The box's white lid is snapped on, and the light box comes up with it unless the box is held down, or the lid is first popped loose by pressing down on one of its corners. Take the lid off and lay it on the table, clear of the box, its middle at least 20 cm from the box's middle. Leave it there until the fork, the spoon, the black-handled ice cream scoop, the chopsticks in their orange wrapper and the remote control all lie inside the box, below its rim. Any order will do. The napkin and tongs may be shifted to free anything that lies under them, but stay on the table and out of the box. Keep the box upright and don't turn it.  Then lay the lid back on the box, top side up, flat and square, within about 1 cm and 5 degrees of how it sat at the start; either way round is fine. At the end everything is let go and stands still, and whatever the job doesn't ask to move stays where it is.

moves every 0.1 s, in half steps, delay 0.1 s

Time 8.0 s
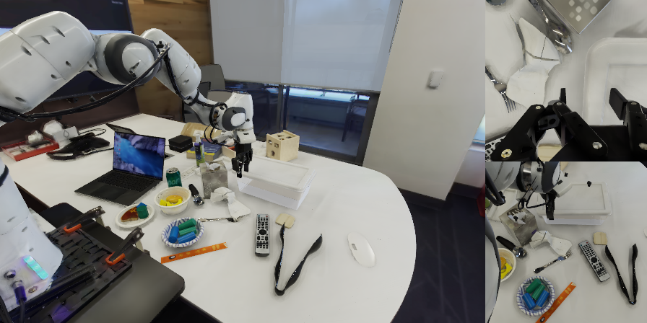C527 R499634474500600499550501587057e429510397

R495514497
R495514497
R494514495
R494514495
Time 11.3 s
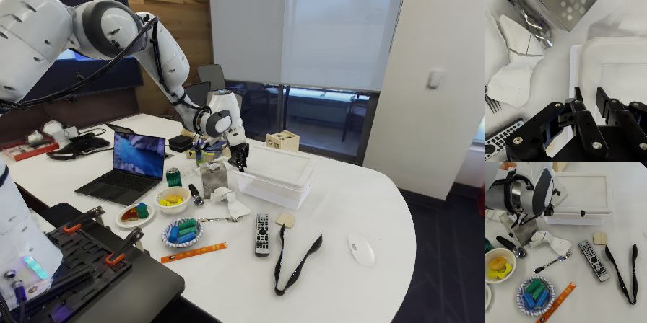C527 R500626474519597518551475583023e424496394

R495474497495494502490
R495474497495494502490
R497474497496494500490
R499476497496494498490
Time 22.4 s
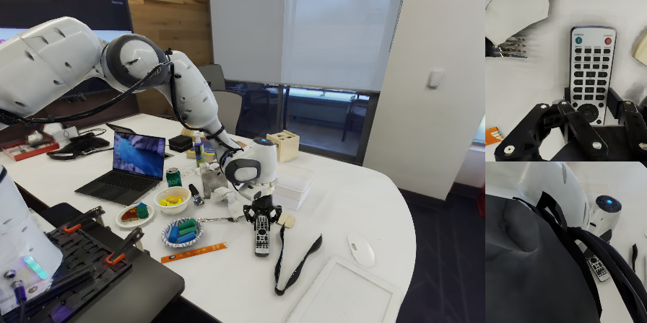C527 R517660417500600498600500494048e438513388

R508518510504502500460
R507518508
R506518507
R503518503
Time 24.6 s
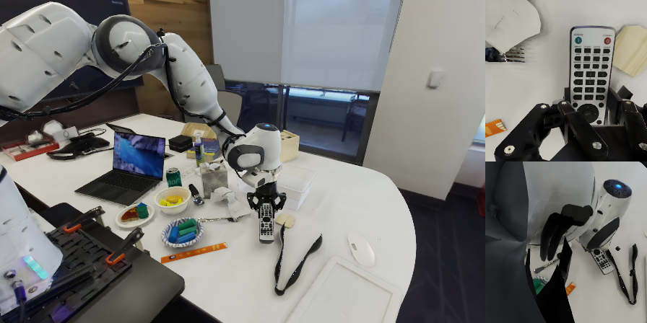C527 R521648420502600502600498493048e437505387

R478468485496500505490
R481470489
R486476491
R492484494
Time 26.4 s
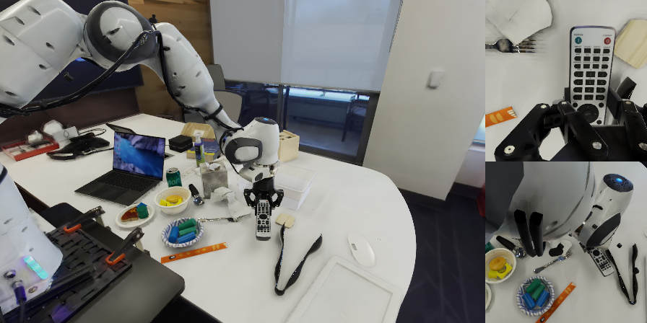C527 R518643418500600500600500495048e434500387

R507378565512466479490
R504378597514452474490
R501408631517444468490
R501440650518438466490
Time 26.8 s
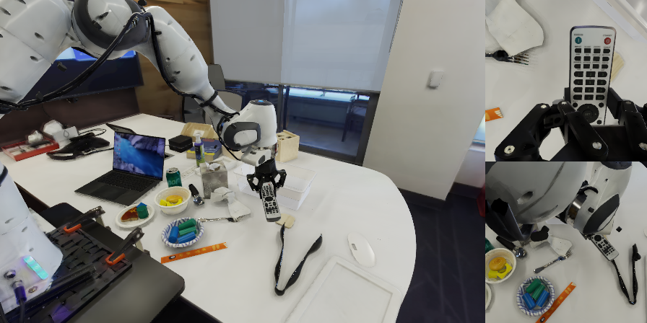C527 R523628430511599506599488511048e431494386

R505466661518438466490
R513482667518438466490
R528488672518440466490
R541494678519440465490
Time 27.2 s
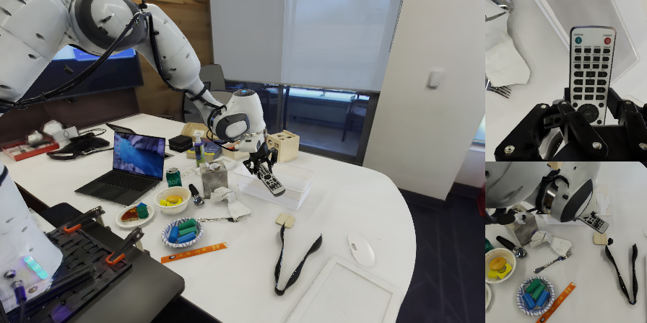C527 R522621455523595521587470538048e429494389

R547510678519438463490
R552524678520436461490
R553564657521444464490
R554600635520450467490
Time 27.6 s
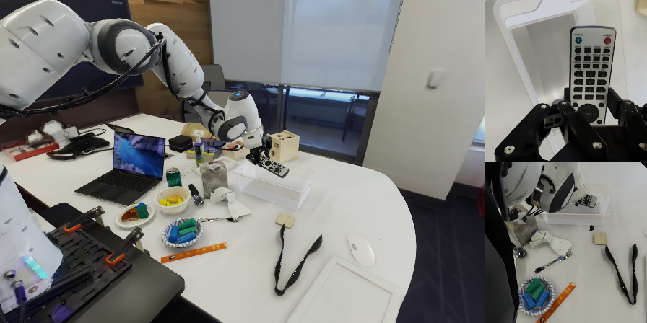C527 R524621481529588537565453560048e432507392

R551636594517464473490
R549656560515474478490
R544644534515484483490
R541622521514490484490
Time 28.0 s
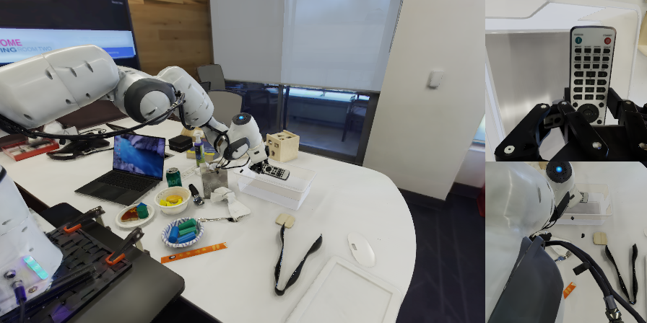C527 R525640494529584547547445569048e436532394

R539580516513494486490
R535548514511496490490
R529518513508498493490
R524498511507498494490
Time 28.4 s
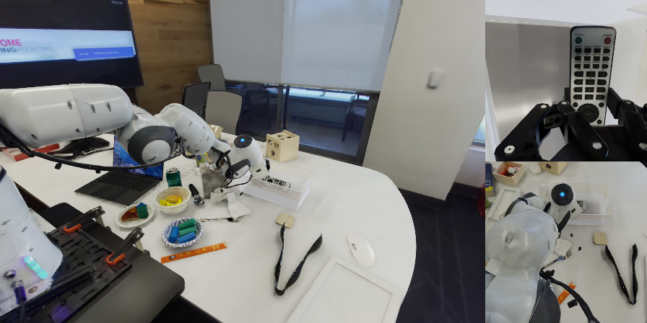C527 R528656495530581550542441569048e434554392

R517490510504498495514
R508490510503498497511
R505492509503498497511
R501496507503498499505
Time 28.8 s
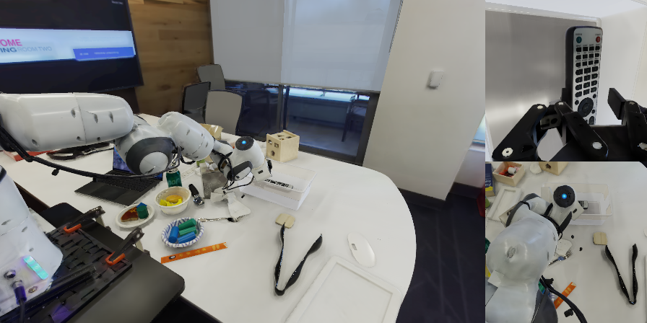C527 R530655496532579552541439568057e432560391

R500500504
R499504502
hold
hold
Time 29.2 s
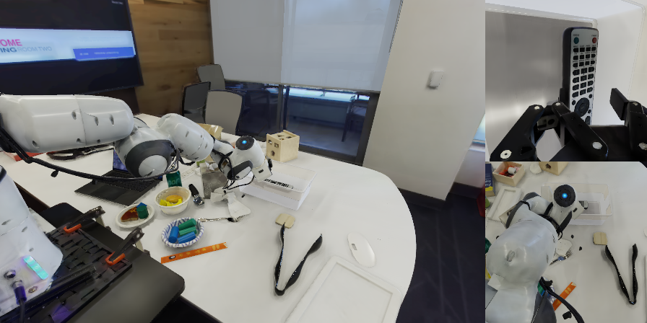C527 R530655496532579553540438568059e432562391

hold
hold
hold
hold
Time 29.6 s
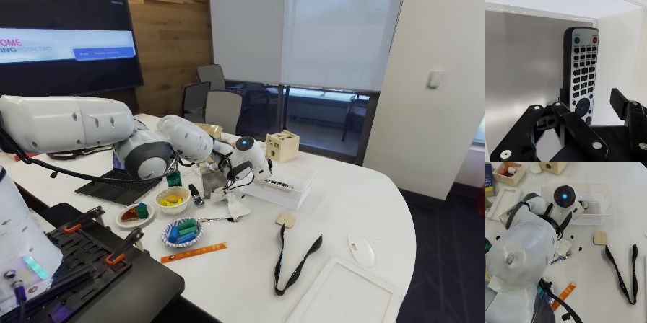C527 R530655496532579553540438568059e431562391

R498484499
R498468499497498501500
R498422499496494500500
R497380497493492501500
R488344473488490503500
R476326447484486506500
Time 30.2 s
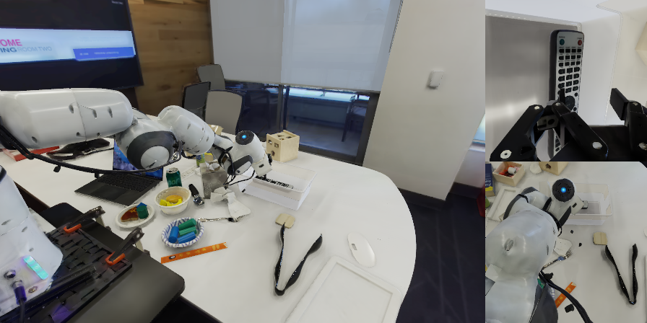C527 R531646500532578554537437568059e434553392

R444358393474478508500
R404412341463470514500
R357496295457466517500
R326548267451464519500
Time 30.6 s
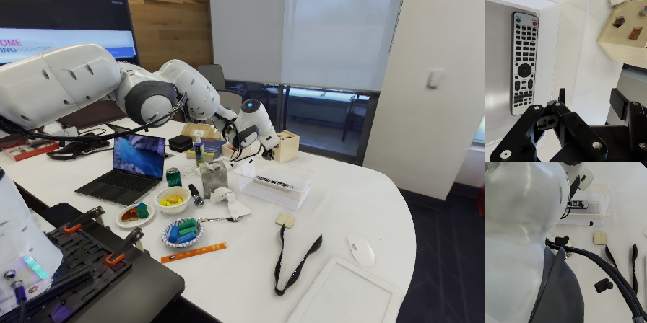C527 R535619497531578554529438573059e440525389

R311572252452462518494
R306572247455462517494
R310562253459464512495
R330538267464468507500
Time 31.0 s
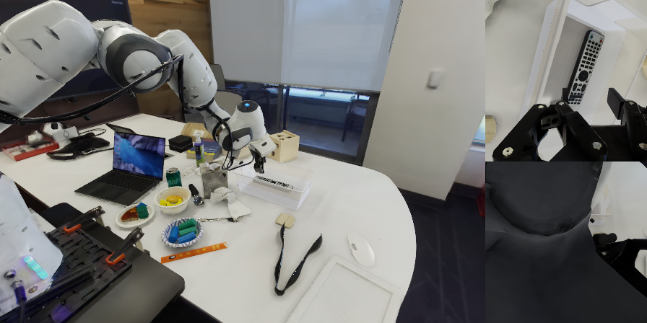C527 R518628471517589542518456588053e442505379

R352516282468468503500
R366502290471470502500
R374498292471470502500
R378500292471470500500
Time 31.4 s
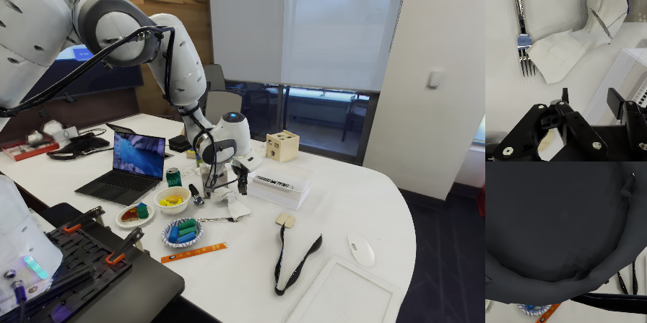C527 R499636445507595530504470595053e441493370

R380502292470470499495
R381504295470470499495
R389510307470470499495
R395516321470468499500
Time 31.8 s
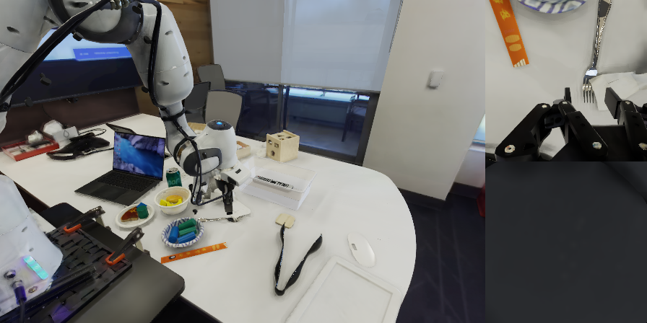C527 R485641420502599517489483598047e438485366

R415528359474472499500
R432536394477476498500
R454532432484482497500
R473528459488488497500
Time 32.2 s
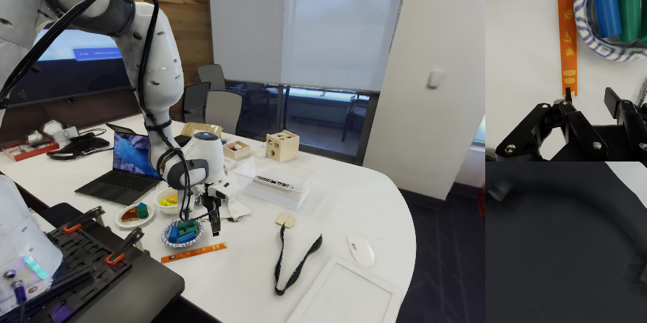C527 R474647401499600504474496597046e436483368

R484518473495492497500
R491506476
R498498477
R500494476
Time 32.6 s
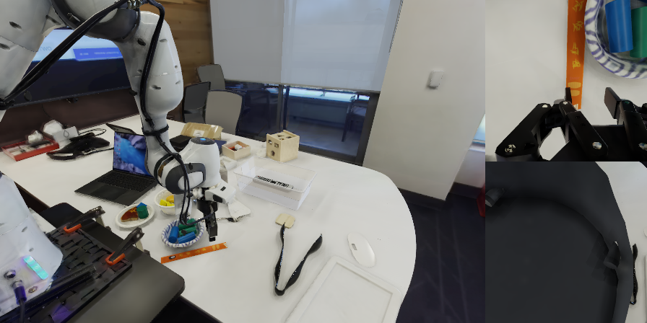C527 R471651400498600500470499595046e435485371

R498494477
R498494477
R494494480
R490494484
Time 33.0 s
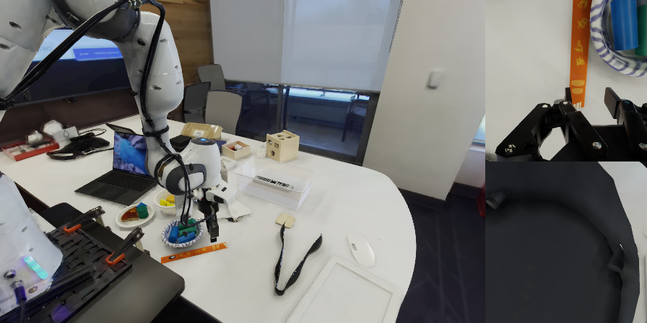C527 R472651399499600500469500595046e435485371

R491494491
R493492497
R497492501
R499490502
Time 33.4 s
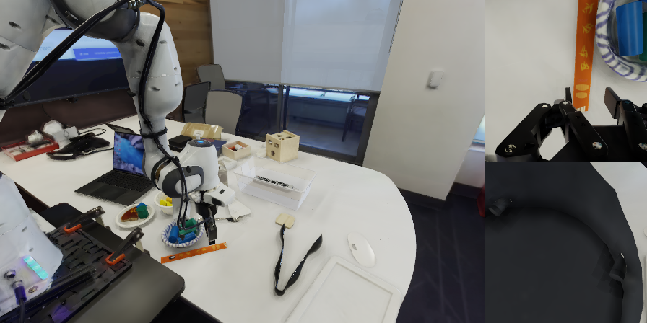C527 R471651397499600500469500595046e435485371

R499490502
R500492500
R498496499
hold
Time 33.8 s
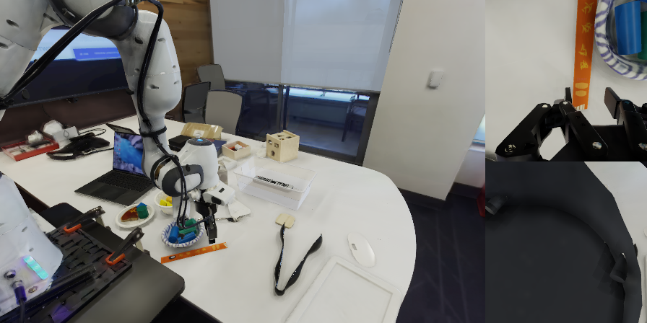C527 R471650397500600501469499595046e435485371

hold
hold
hold
hold
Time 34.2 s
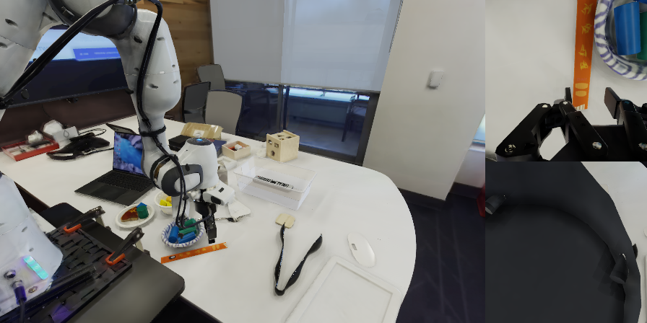C527 R471650397500600501470499595046e435484371

R502514501
R504526502
R505546503
R507568503
R511570505
R515568507
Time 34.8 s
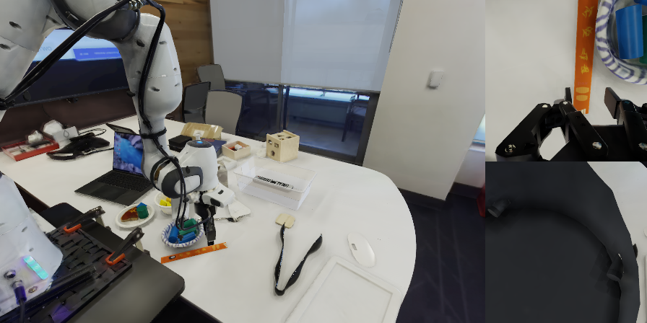C527 R470653396499600500470500595046e436486372

R515558507
R513548506
R511540505
R510534507
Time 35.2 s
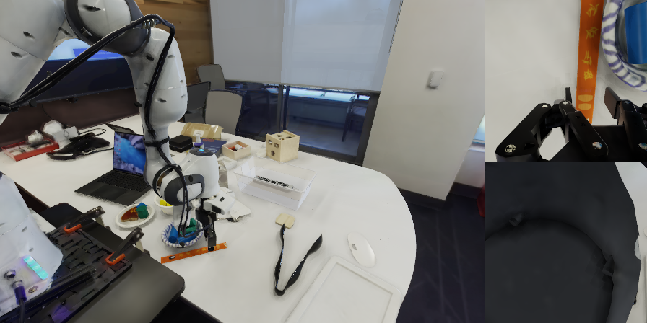C527 R470658396498600499470500595046e438491373

R510530507
R512528508
R513528506
R513528506
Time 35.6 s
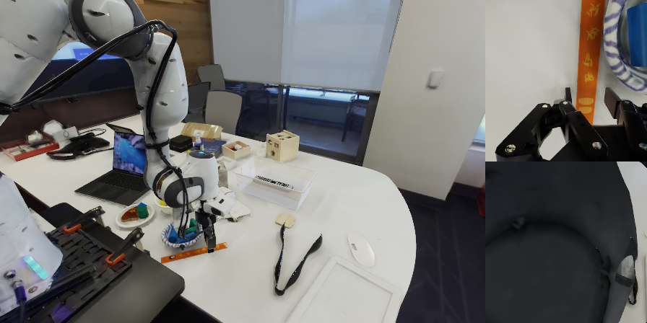C527 R470660396498600499470500595046e439493374

R513526506
R513524506
R512522508
R512522508
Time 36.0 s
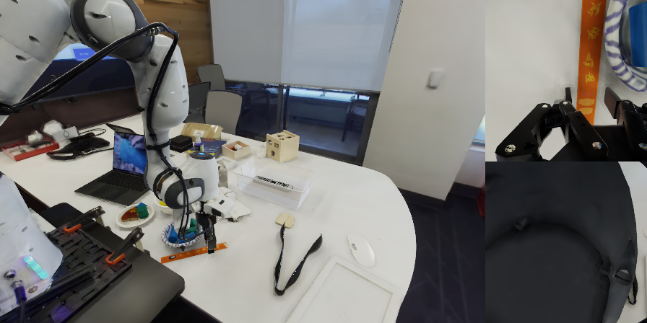C527 R470661396498600499470500595046e439494374

R509520504
R505516503
R504510502
hold
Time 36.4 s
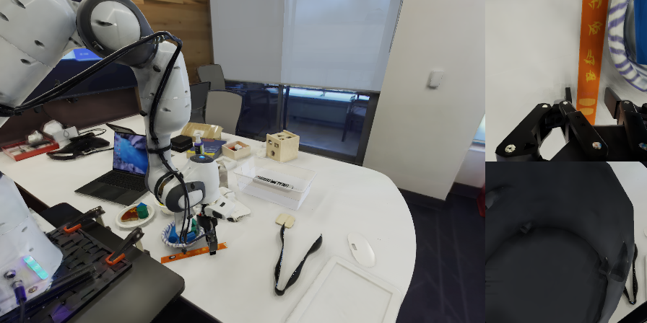C527 R471663397499600500470500595046e440496375

hold
R500500500500502500460
R500500500500502500460
R497500501500500500460
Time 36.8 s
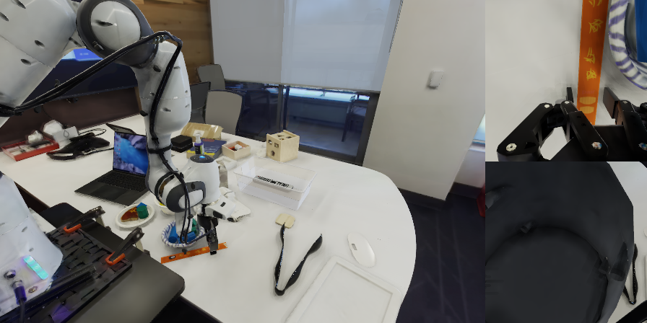C527 R472663397500600500470500595038e440496375

R492496503500500500467
R489498504500500500475
R490498502500500500475
R497492492500500500475
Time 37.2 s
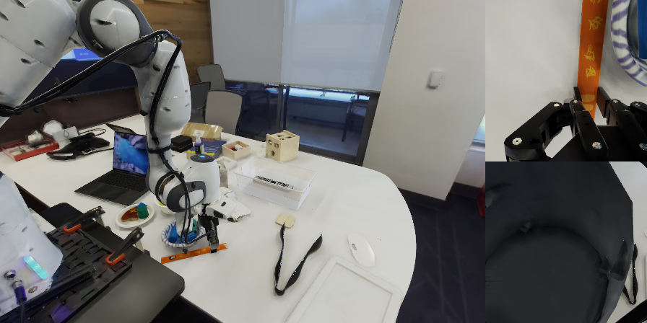C527 R472662397501600500470500595026e440496375

R505484480
R519454469
R531424461
R531400466
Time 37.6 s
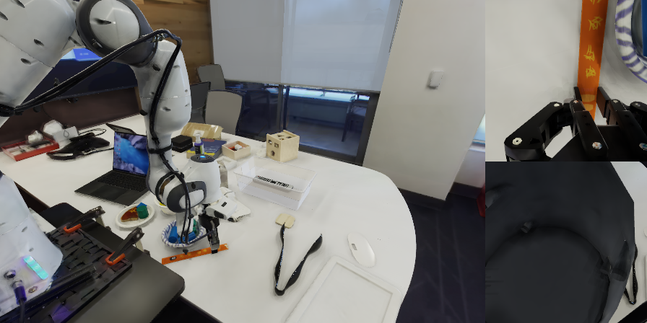C527 R474662395502600500471501596026e440495374

R524382472
R506390478499496506490
R490406484499494506490
R479434484498494508490
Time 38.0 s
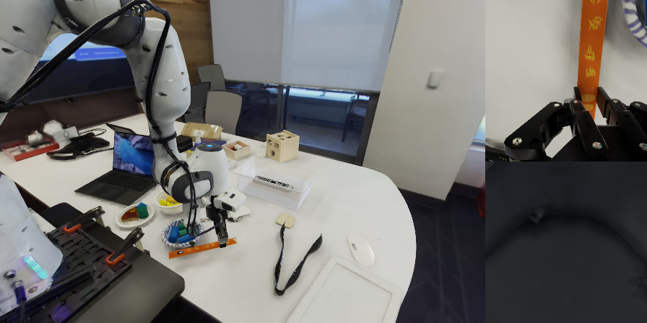C527 R482651393503600500473501596025e438488369

R474454484498492508490
R474468484499492506490
R476474485499492506490
R478474485499494506490
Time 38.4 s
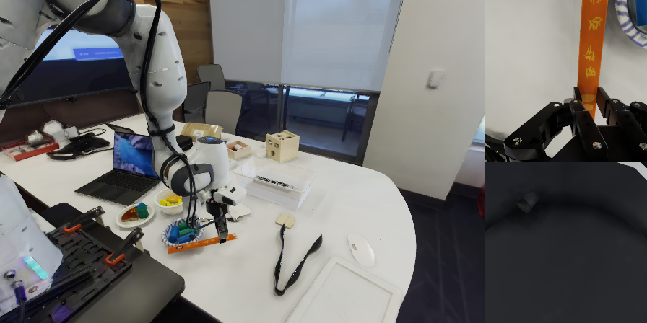C527 R481648393502600500473500596025e436484367

R480474486500494504490
R485474489500494504490
R491478491
R494484495
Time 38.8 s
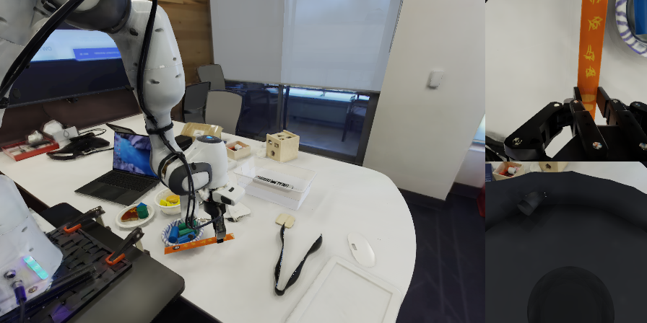C527 R479646392500600500471500596025e436482365

R496494498
hold
R501506503
R503508503
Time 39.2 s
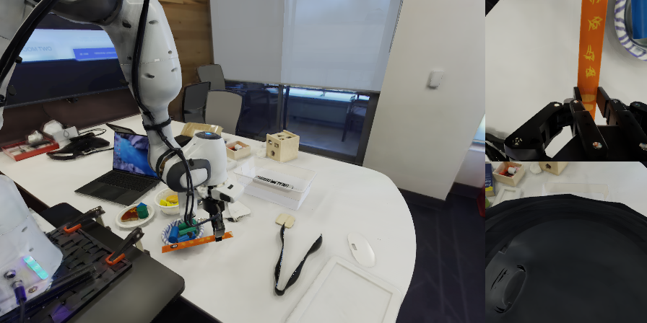C527 R478643391500600500470500595025e435480363

R504508502
R504508502
R504508502
R504506502
R504506502
R505506503
R513502515501504498490
R523498526503506497490
R546486559511514494490
R563474589519522493490
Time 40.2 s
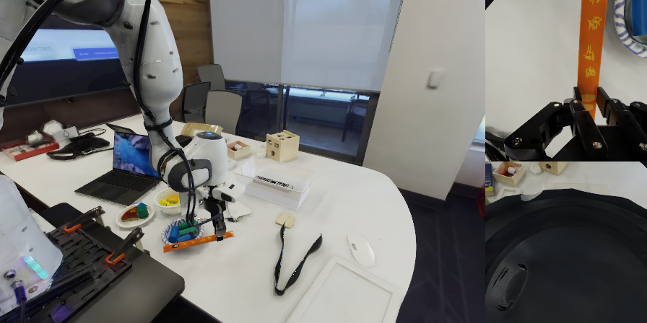C527 R480643392501600501470499595025e435480364

R584464618523530493490
R597458633528534493490
R604458641529538494490
R607460644531538495490
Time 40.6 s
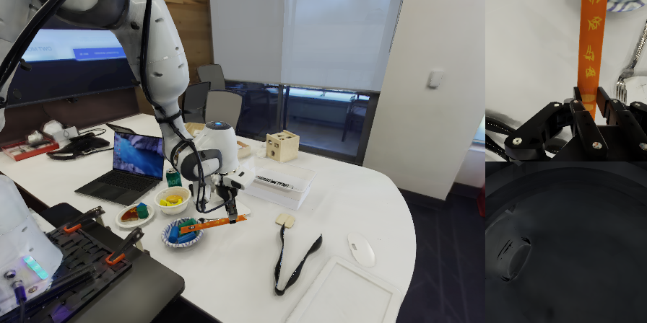C527 R492637409507599511480490597025e436482364

R607462644531540495490
R607464644531540495490
R608464647531540495490
R612464649532540493490
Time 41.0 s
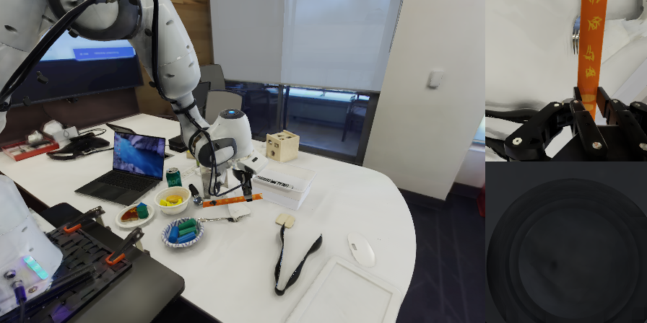C527 R507630429514596524495476597025e438486366

R612464653532538493490
R613464656533538491490
R614464659535538492490
R617464658535540492490
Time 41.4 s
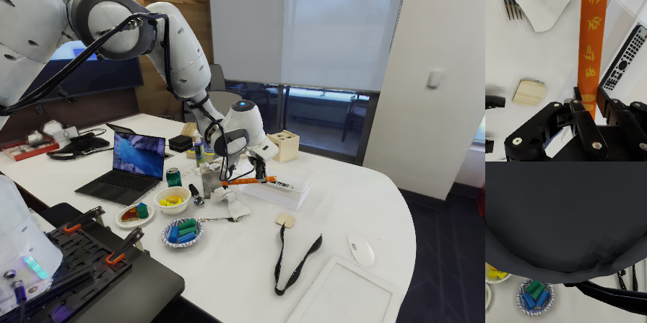C527 R522623450523591535509462592025e441493372

R622478656535542490490
R625490655537544486490
R610538639535540487490
R598580622533536486490
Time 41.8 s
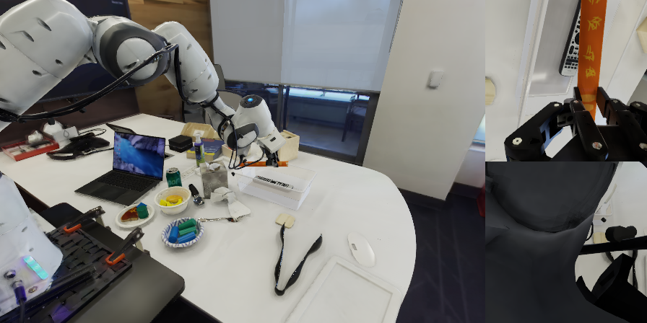C527 R537617470533584543522448583025e442507380

R574624587527530488490
R559648558525526489490
R545638536520522490490
R537616526518518491490
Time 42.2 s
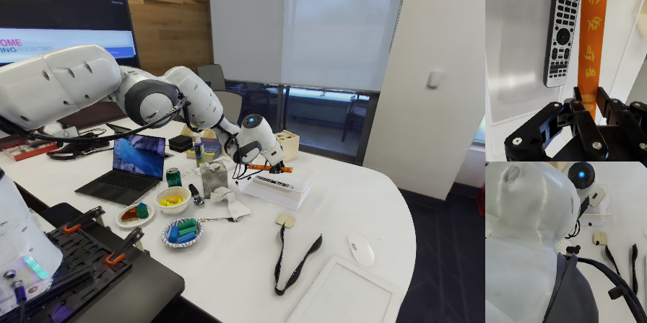C527 R544634481540579547530441574025e441532388

R529574522516514490490
R524542524515510491490
R518512524511508494490
R515496520511506496490
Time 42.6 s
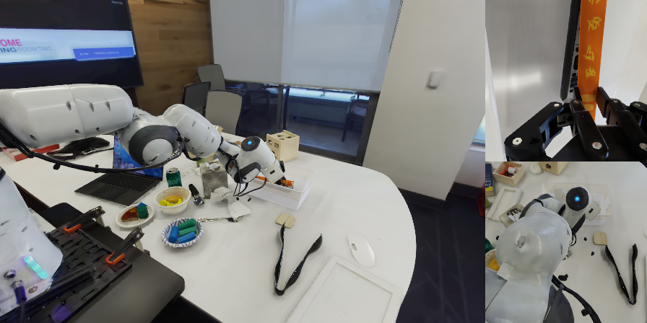C527 R546649482545576548532437571025e437554388

R510488516508506497514
R505488513507504499511
R502492510504504500511
R500494509504504502500
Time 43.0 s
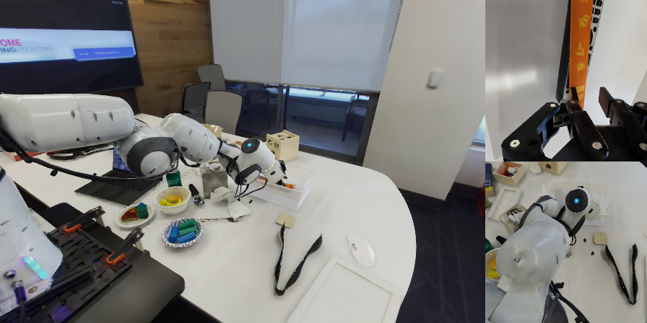C527 R548649483547574549531435569034e435561388

R499496506504504502500
R500498504
hold
hold
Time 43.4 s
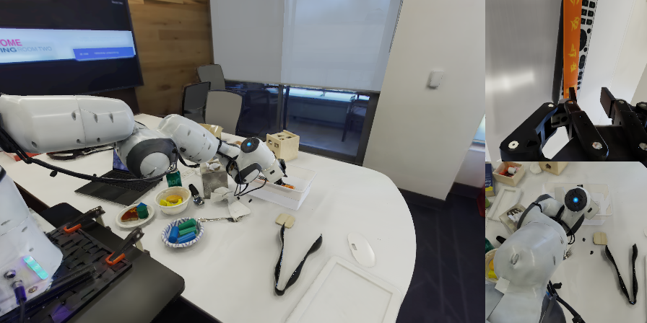C527 R548648484547573549532434567036e434562388

hold
hold
hold
hold
